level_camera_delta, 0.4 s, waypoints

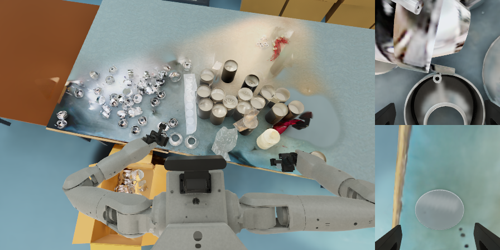R 592 1360 200, 0 100 -1, -2 1 100, 68. L -199 1380 390, 19 90 39, 89 1 -45, 81. Camera 1399, -1 94 33, 100 2 0

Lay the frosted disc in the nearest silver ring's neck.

R497521502500499500501 L500500500500500500499
